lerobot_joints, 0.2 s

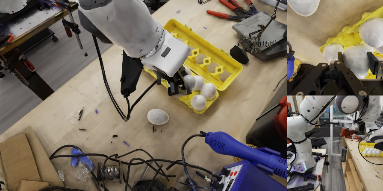R joints -23 48 34 -103 2 172 -48, 750 130 81, 42 37 -83, -66 75 0, 46. Camera 843 -155 554, -30 34 -89, 74 67 1
{"j1.pos": -23.3, "j2.pos": 47.6, "j3.pos": 33.8, "j4.pos": -102.9, "j5.pos": 2.1, "j6.pos": 171.7, "j7.pos": -48.4, "grip.pos": 52}

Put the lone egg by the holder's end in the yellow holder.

{"j1.pos": -22.9, "j2.pos": 50.8, "j3.pos": 33.8, "j4.pos": -101.2, "j5.pos": 1.9, "j6.pos": 173.9, "j7.pos": -49.3, "grip.pos": 7}
